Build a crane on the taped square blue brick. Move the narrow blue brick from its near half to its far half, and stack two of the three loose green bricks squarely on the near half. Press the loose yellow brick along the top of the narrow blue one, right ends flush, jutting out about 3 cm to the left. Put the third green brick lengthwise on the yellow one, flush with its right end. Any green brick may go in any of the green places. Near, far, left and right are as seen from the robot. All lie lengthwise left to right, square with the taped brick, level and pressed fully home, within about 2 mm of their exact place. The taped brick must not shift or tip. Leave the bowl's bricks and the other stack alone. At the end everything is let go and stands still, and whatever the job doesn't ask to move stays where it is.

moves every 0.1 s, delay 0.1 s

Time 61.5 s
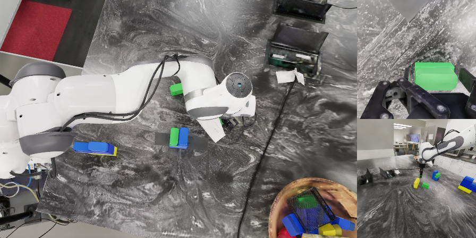C576 R537738314500600500440500580085e423638294

R502500500500500500468
R502500500500500500478
R501500500500500500481
R501500500500500500481
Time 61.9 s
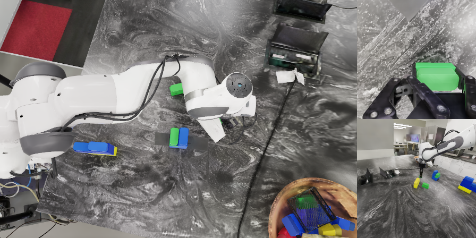C576 R537738314500600500440500580063e423639294

R500500500500500500481
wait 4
R497490499
R495480499500502501490
R483461494500506501490
R470444490500511501490
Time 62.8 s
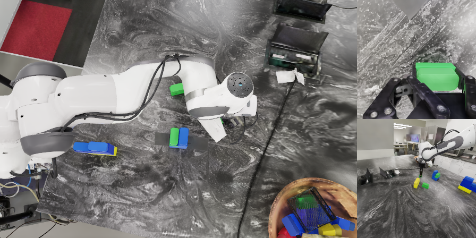C576 R538737314500600500440500580063e423638294

R453432485500516501490
R440426481500519501490
R428429478500523501490
R421434476500525501490
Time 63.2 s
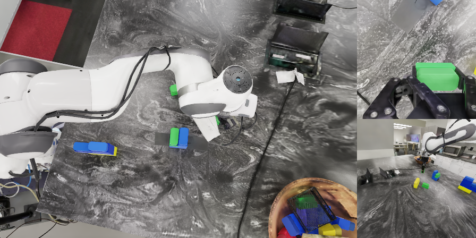C576 R531718310501600500452500588063e413631293

R416442474500526502490
R413448473500526502490
R415460472501524501490
R418470472501523501490
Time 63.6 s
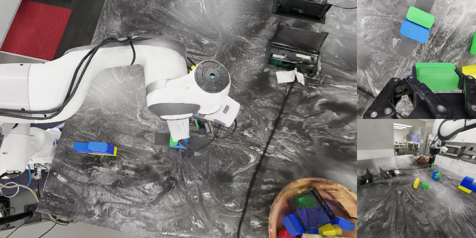C576 R513700303500600500474500597063e394620290

R428492474501520501490
R438511476500517501490
R457536482500516501490
R475554487500515500490
